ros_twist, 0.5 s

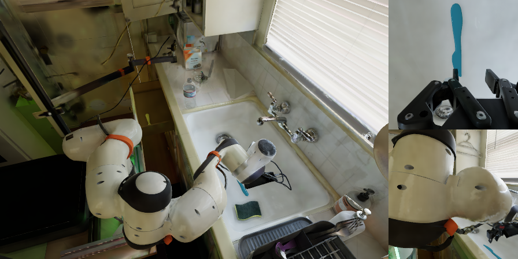R 541 -75 110, 0 28 -96, -100 -1 0, 44. Camera 179 -520 1008, 18 65 -74, 96 -27 0

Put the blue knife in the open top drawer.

twist: {linear: {x: 0.011, y: -0.011, z: -0.008}, angular: {x: 0.00, y: 0.00, z: 0.02}}
gripper: {position: 0.044}
